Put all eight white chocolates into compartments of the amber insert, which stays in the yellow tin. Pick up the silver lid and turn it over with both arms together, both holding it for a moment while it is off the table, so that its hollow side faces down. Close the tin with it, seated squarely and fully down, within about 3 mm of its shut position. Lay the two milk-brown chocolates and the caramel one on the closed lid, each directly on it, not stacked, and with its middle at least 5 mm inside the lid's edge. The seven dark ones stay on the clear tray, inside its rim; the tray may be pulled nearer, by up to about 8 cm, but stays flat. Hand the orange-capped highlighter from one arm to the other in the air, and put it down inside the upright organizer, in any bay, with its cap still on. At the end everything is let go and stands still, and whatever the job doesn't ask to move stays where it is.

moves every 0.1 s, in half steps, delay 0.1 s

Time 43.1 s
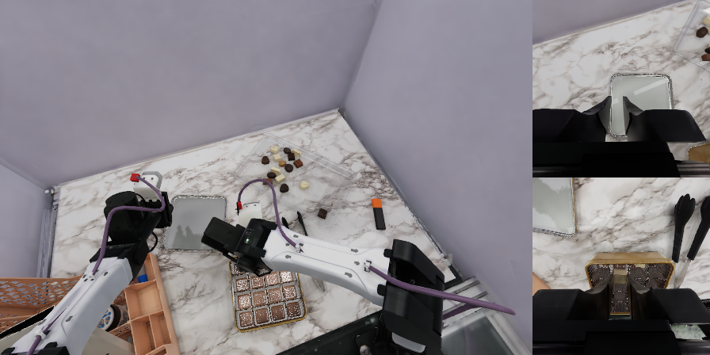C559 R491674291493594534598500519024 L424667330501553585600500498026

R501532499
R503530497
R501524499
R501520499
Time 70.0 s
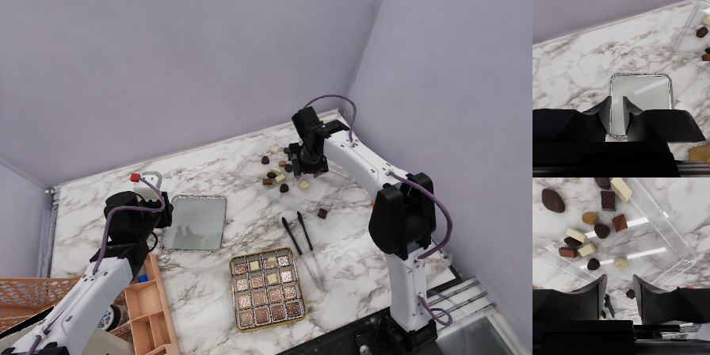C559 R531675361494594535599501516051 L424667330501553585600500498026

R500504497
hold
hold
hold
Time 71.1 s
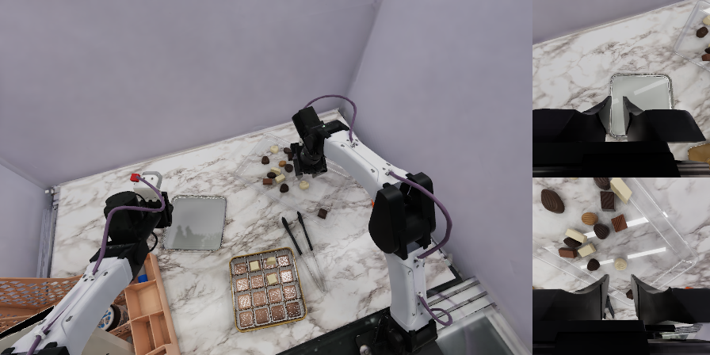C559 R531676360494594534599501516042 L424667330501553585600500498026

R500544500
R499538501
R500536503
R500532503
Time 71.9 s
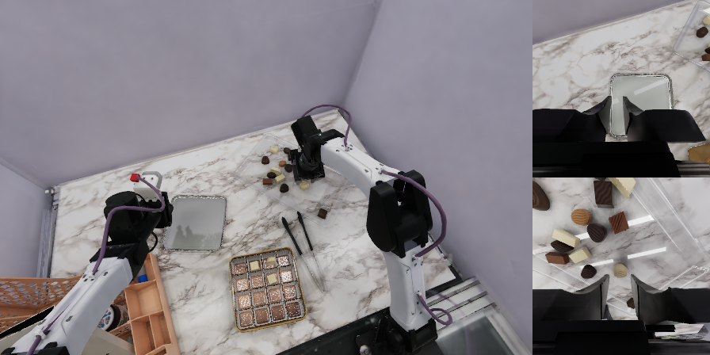C559 R531684360494594534599501516042 L424667330501553585600500498026

R501524499
R501522499
R501520499
R501516499
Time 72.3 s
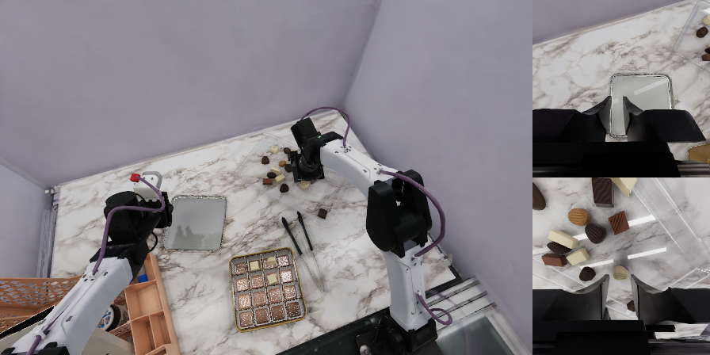C559 R531686361494594534599501516042 L424667330501553585600500498026

R501516499
R503514497
R503512497
R503510497
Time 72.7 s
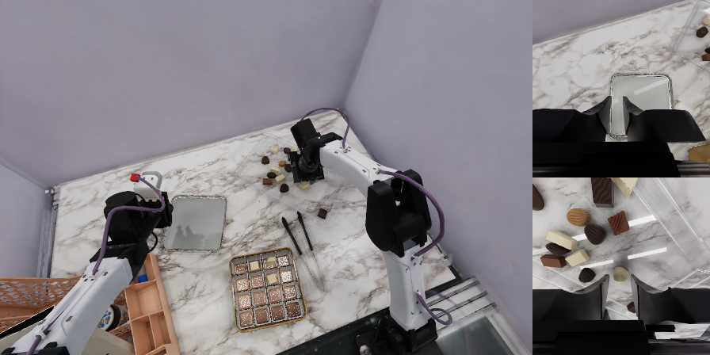C559 R531687361494594534599501516042 L424667330501553585600500498026

R501506499
hold
hold
R500500500500500500460
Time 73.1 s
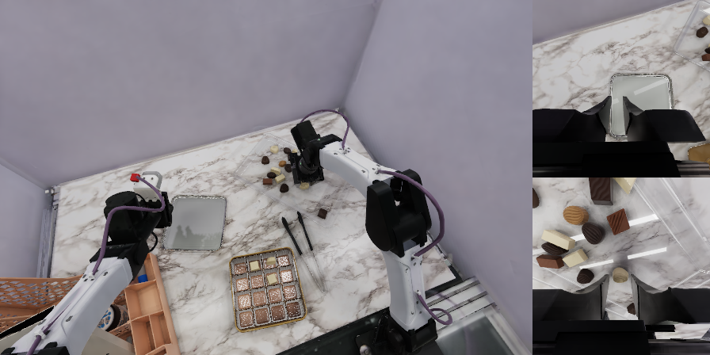C559 R531688360494594534599501516042 L424667330501553585600500498026

R500498500500500500460
R501498499500500500471
R501498499500500500471
R501500499499500499471
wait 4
R497474500
R496450499
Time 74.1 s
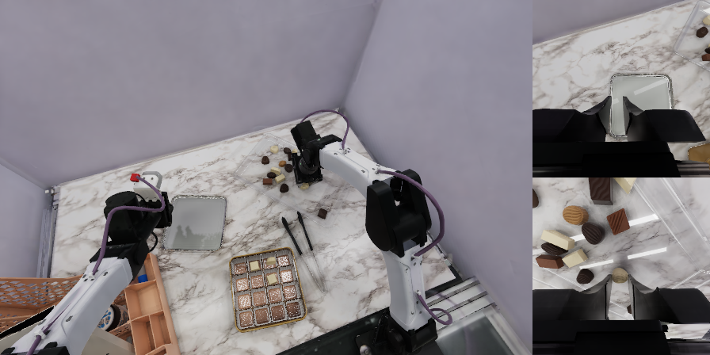C559 R531688360494594534599501516030 L424667330501553585600500498026

R490424490
R484406479
R477396452
R472380434
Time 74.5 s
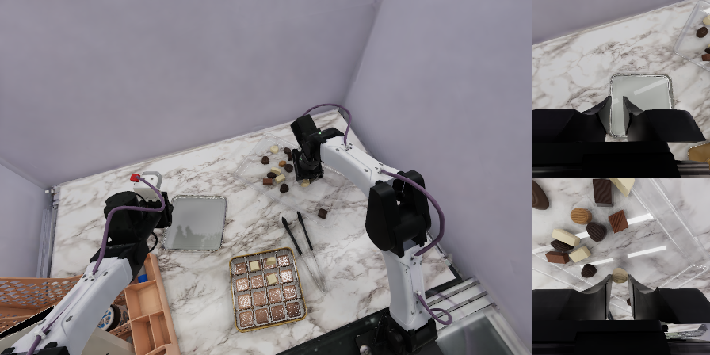C559 R531683359495595531599500515030 L424667330501553585600500498026

R458374423507498504490
R452376417511498505490
R459402424510498504490
R466438417
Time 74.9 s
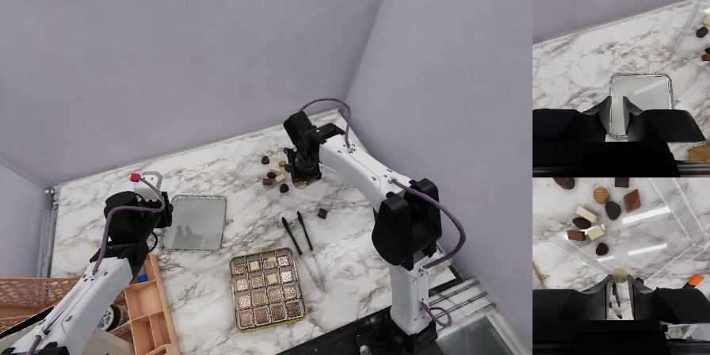C559 R525670350494595532599501517030 L424667330501553585600500498026

R466464414
R466474406
R459468404
R456460410509502506490
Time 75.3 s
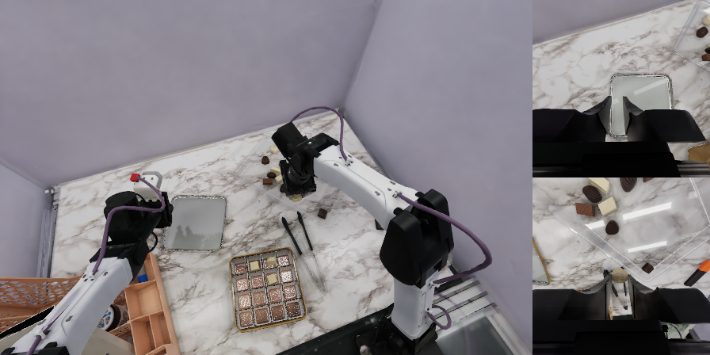C559 R520669337495595529598499518030 L424667330501553585600500498026

R456460413511502505490
R469464440511504505490
R467468443511504505490
R464470440509504506490
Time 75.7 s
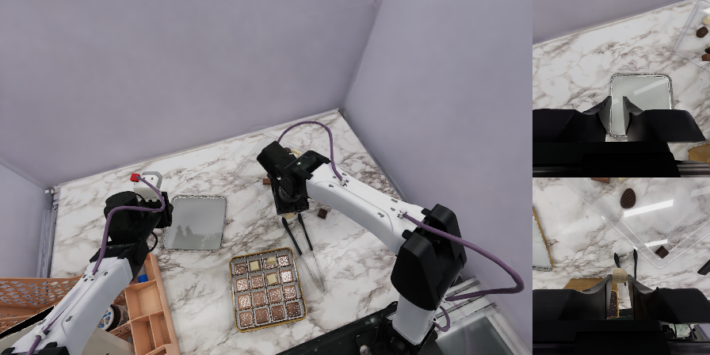C559 R514667324495595529598499519030 L424667330501553585600500498026

R461474426509502506490
R467470437509500506490
R469470434509502506490
R469468434509504506490
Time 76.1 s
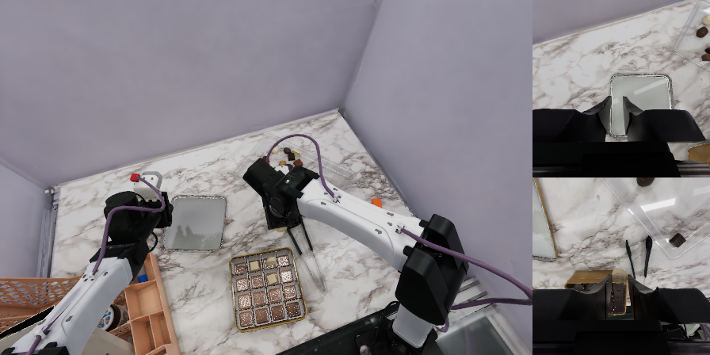C559 R508667314495595529598499520030 L424667330501553585600500498026

R468472421509504503490
R474474433507502504490
R476474430507502504490
R479476430506504503490
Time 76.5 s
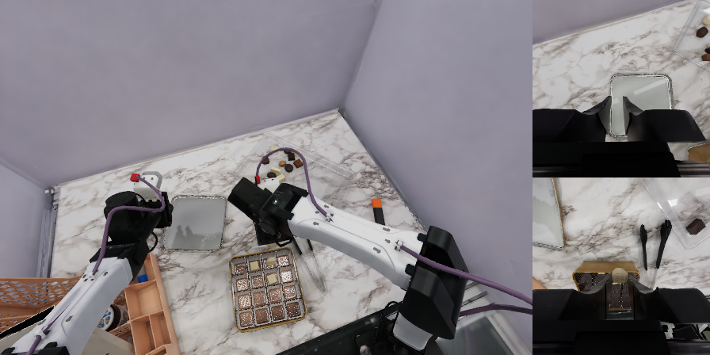C559 R502667303494595530598500521030 L424667330501553585600500498026

R473476421506504503490
R481476437506502503490
R481482434506504503490
R485488441506506503490
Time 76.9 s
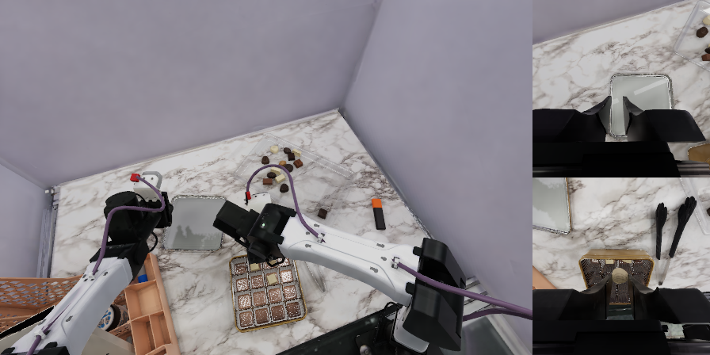C559 R497667293493595530598500522030 L424667330501553585600500498026

R489490448507506501490
R489500448506502500490
R492508459
R498512470506504500490
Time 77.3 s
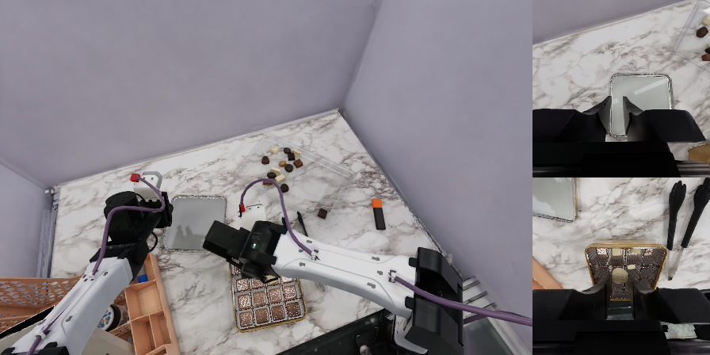C559 R494667285493595531598501520030 L424667330501553585600500498026

R498518479
R496518485
R494516489
R493514490
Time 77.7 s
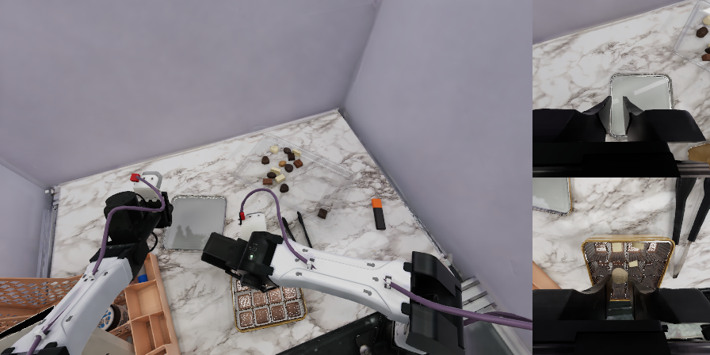C559 R493670282494595531598500519030 L424667330501553585600500498026

R496516493
R497518494
R499522496
R500520497
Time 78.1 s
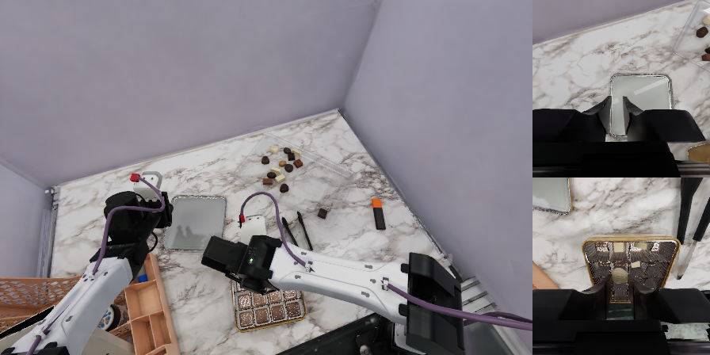C559 R493672282493595532598502518030 L424667330501553585600500498026

R500514497
R500508497
R500504497
R501504496
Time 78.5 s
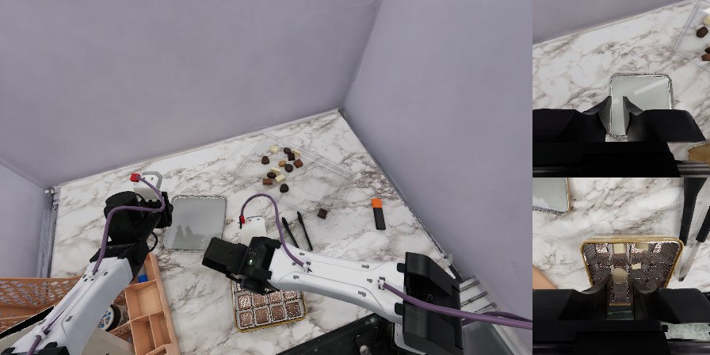C559 R493674282492595532598502518030 L424667330501553585600500498026

R501504496
R501504496
R503502497
hold
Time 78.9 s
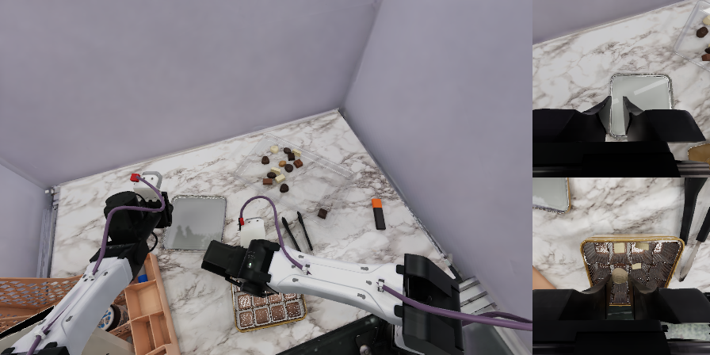C559 R493674281493594533598501519030 L424667330501553585600500498026

hold
hold
hold
hold
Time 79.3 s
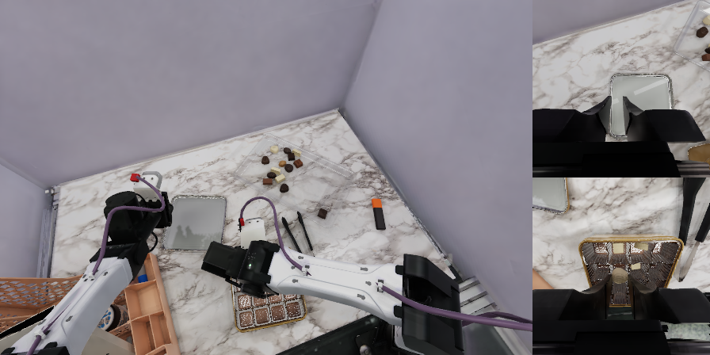C559 R493674281493594534598500519030 L424667330501553585600500498026

R499506499
R500514500
R500520500
R499524499
R497516500
R497512500
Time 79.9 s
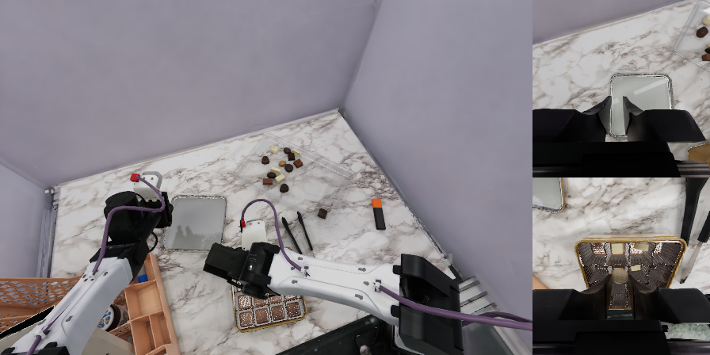C559 R493676281493594534598500519030 L424667330501553585600500498026

R497510500
R497510500
R497510500499498501514
R497510500499498501506
R497508500500500500505
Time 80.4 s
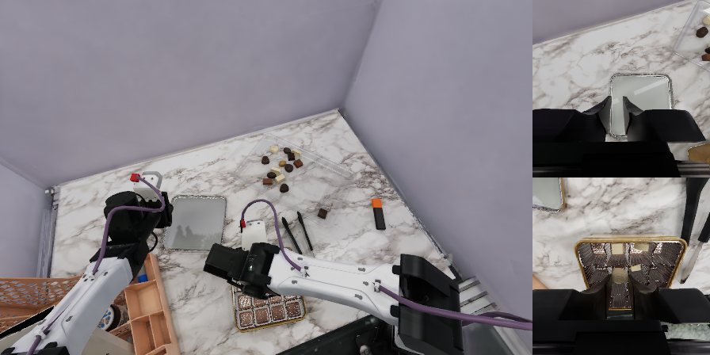C559 R493677281493594534598500519035 L424667330501553585600500498026

R497504500
hold
hold
hold
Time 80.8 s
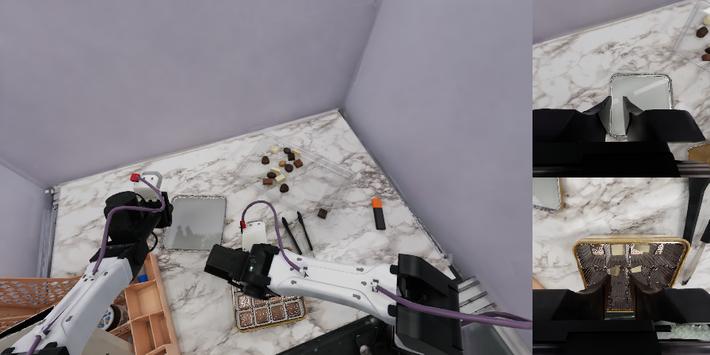C559 R493678281493594534598500519036 L424667330501553585600500498026

R497466503
R500434506
R503416523500492500500
R510408538501488501500
R525430560503478500500
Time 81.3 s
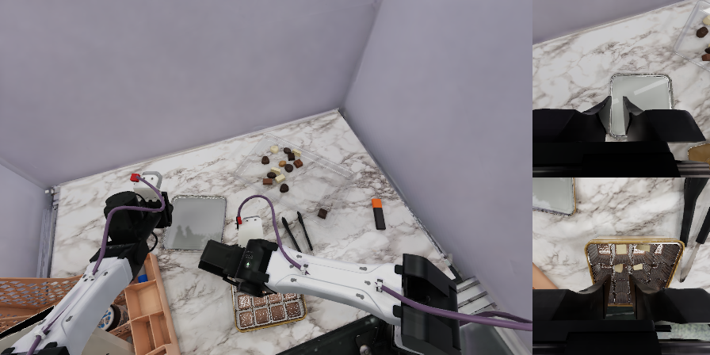C559 R491672282492593535598501520036 L424667330501553585600500498026

R532446582504472501500
R529456576504470504500
R518456579504466510500
R508458580507460515500
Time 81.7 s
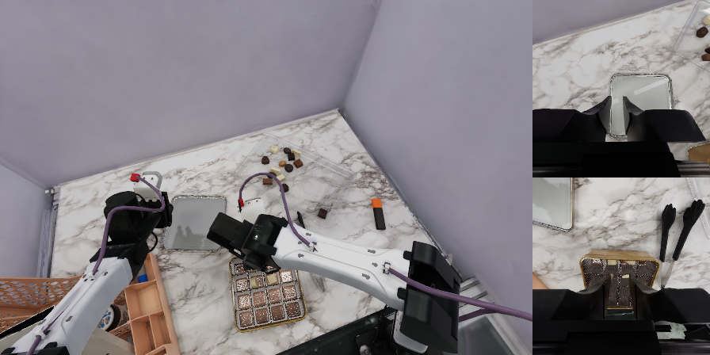C559 R496669294493594534596497528036 L424667330501553585600500498026

R504460585509458517500
R506462595512458517500
R506462595512456517500
R503466592512456517500
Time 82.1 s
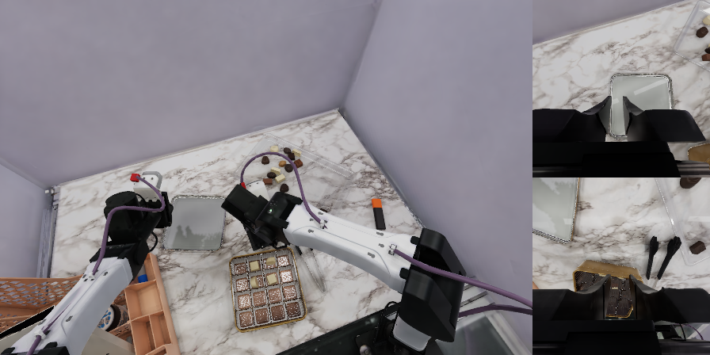C559 R498669306485593534591499541036 L424667330501553585600500498026

R500468595512454517500
R497470598512454517500
R493472599513454515500
R492478601512454514500
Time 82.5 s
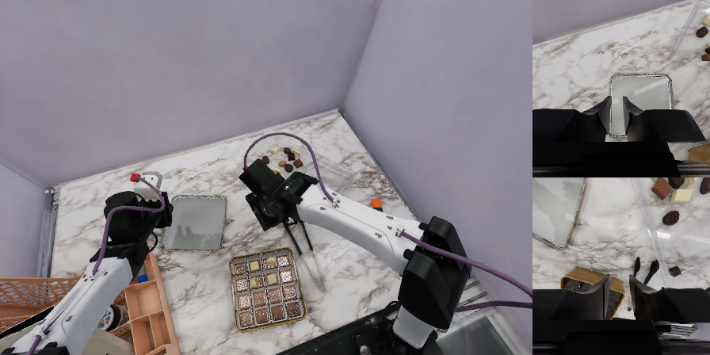C559 R501667320476591534583501555036 L424667330501553585600500498026

R493480599512454514500
R494480598512454514500
R496480599513454515500
R496480599513454515500
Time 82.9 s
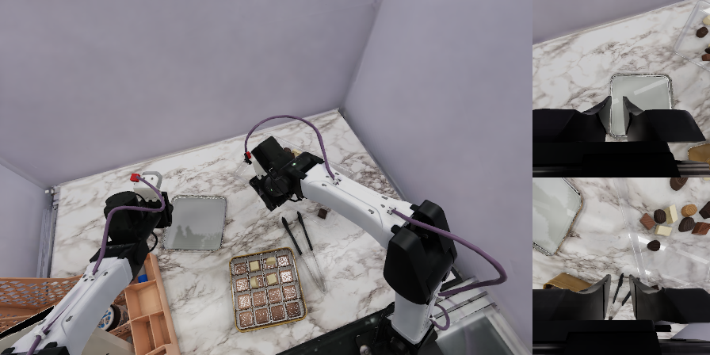C559 R503668335469590532573501568036 L424667330501553585600500498026

R496480593513456515500
R497484592512458514500
R501488588510460513500
R500490575509464511500
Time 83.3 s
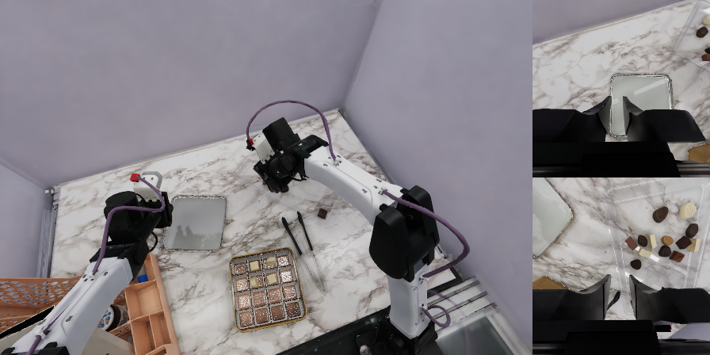C559 R504669350461587530562500579036 L424667330501553585600500498026

R504498571506466511500
R505500561504470510500
R504500557504472510500
R502494538503478508500
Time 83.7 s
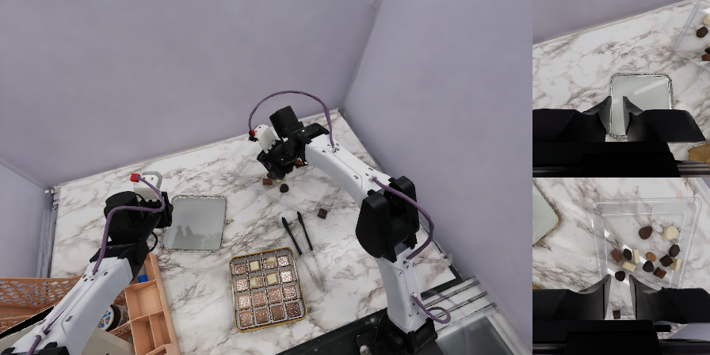C559 R506672362456585528552499585036 L424667330501553585600500498026

R500492528502482510500
R499488524502484510500
R498488525502486510500
R500490525502488510500
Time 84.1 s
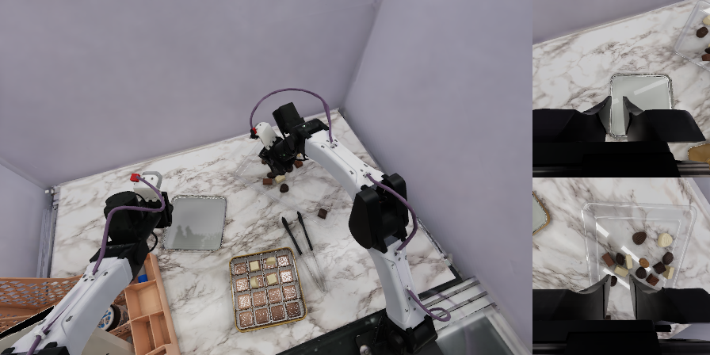C559 R506674367454585526547499588036 L424667330501553585600500498026

R502492521500488508500
R503490517500490508500
R500486517500490508500
R502486516502490510500
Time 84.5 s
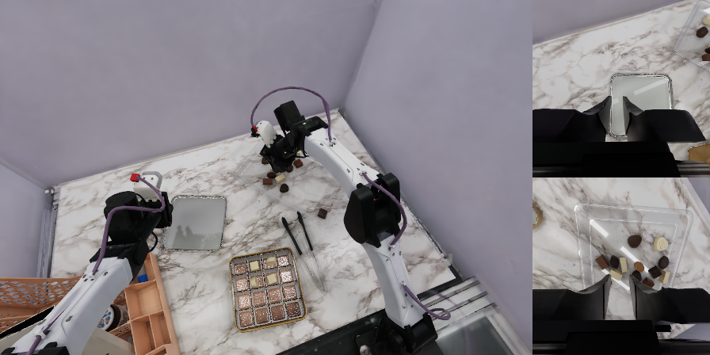C559 R507676371453585525545499589036 L424667330501553585600500498026

R500484514502490510500
R500484508500492508500
R499480507500494508500
R499478504502494510500
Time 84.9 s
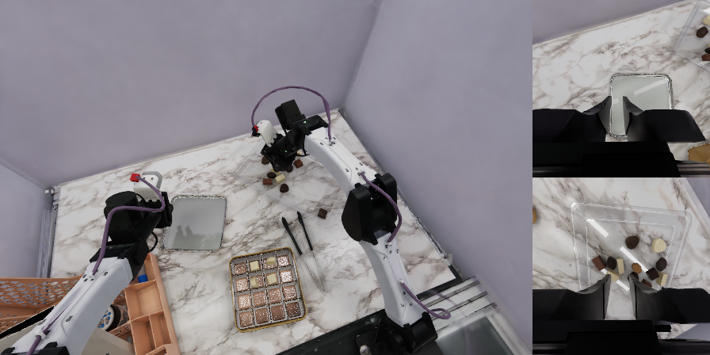C559 R507677372453585524543499590036 L424667330501553585600500498026

R499478501500494508500
R499478501502494510500
R499478501502494510500
R497480503503496508500
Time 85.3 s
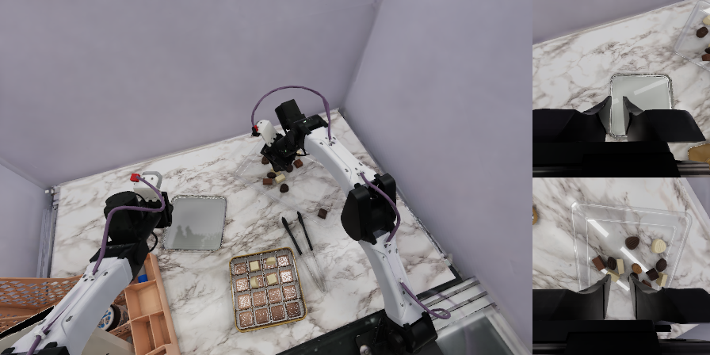C559 R507677372452585523543499590036 L424667330501553585600500498026

R497480503503496506500
R497482503
R496482501
R496484501
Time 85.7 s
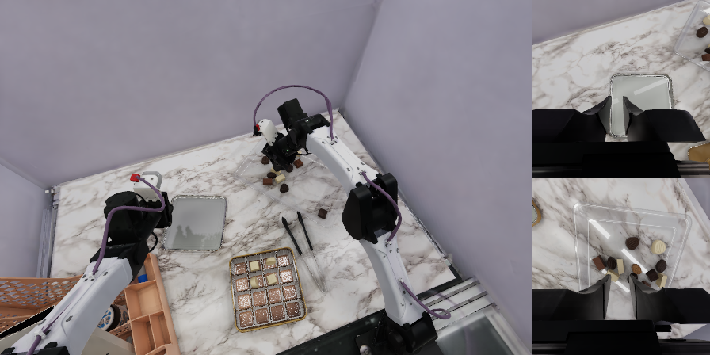C559 R507677372450584522541501591036 L424667330501553585600500498026

R499484501
R499484501
R499486501
R500486503
R499486501
R499486501
R499488501
R499492501
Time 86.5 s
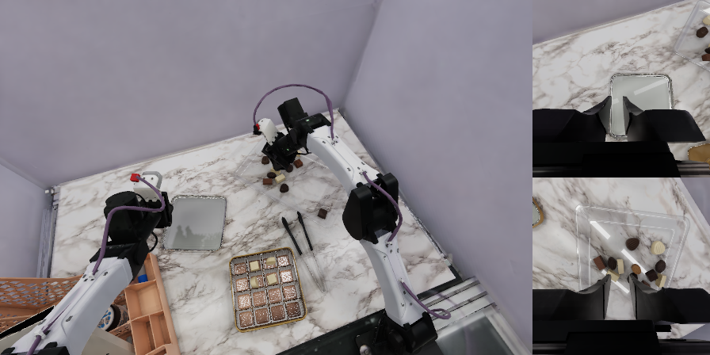C559 R507676373449583522541500591036 L424667330501553585600500498026

hold
R500504500
R500506500
R501506501
R501504501
R501504501
R500502500500514500519
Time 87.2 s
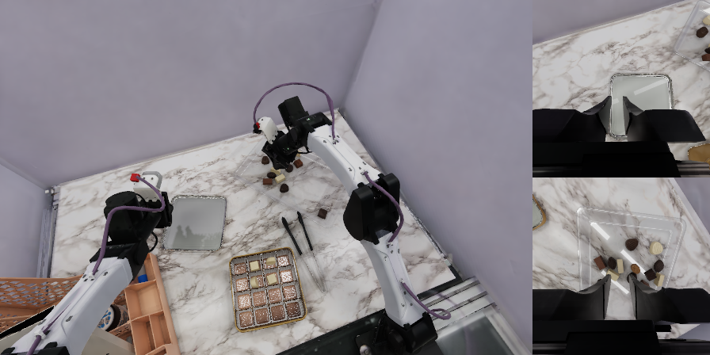C559 R507674373449583523541500591036 L424667330501553585600500498026

R499498501500528500519
R500498503499542501514
R497492506499552501500
R493492507500558503500
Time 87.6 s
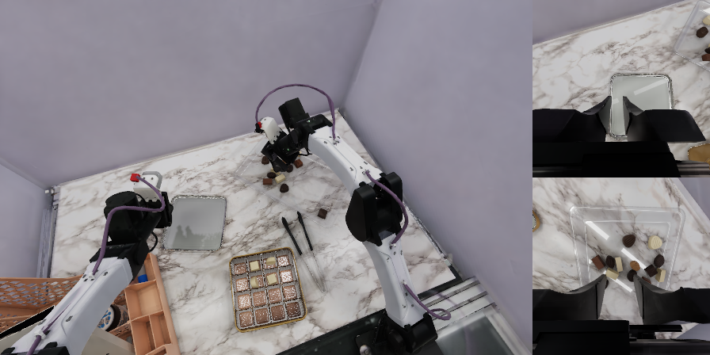C559 R508675373453584528551500586054 L424667330501553585600500498026

R490496504500560503500
R494500503500562503500
R496502504500562503500
R499500507503564503500
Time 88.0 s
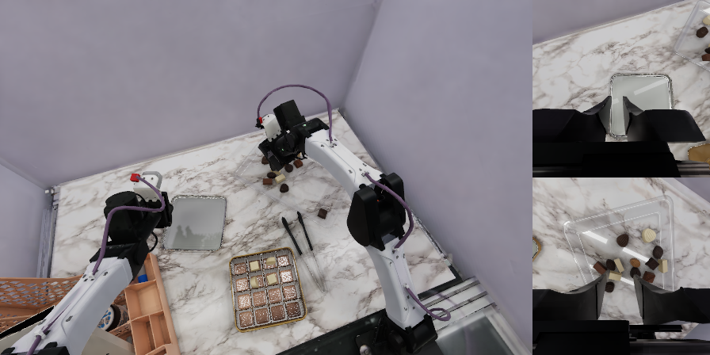C559 R507674373461584538571500571054 L424667330501553585600500498026

R499500507503564503500
R501500504503564503500
R501498504501564501500
R504500504501564501500
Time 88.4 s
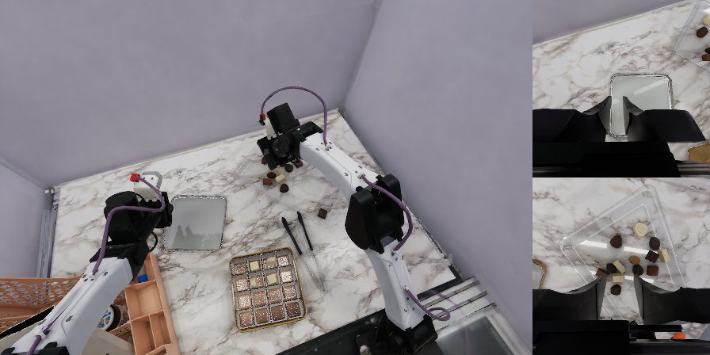C559 R507675373472583548587500549054 L424667330501553585600500498026

R504500504501564501500
R504504504500564500500
R507514501497566500500
R508532497494566497500
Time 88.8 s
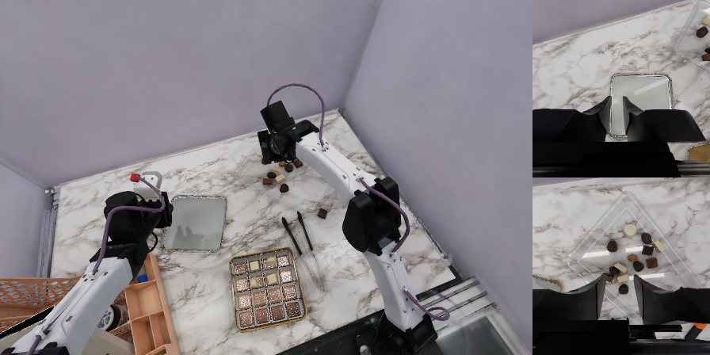C559 R506669375483581557597503525054 L424667330501553585600500498026

R514558491489566495500
R517574486484550490500
R518574481484534488500
R520566483486520486500
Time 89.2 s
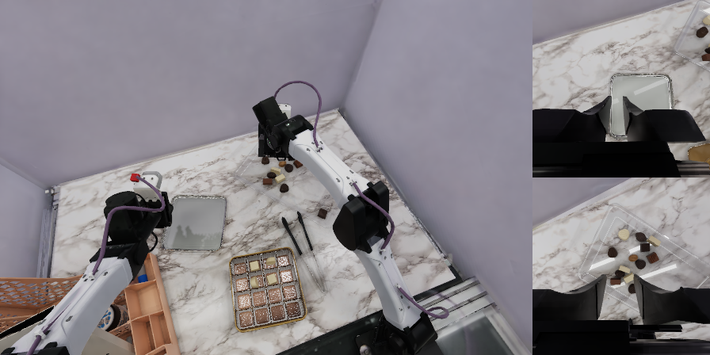C559 R505667376495580560600506500054 L424667330501553585600500498026

R515554487490512487500
R510548493493508490500
R508552494493506490500
R507550493493506490500
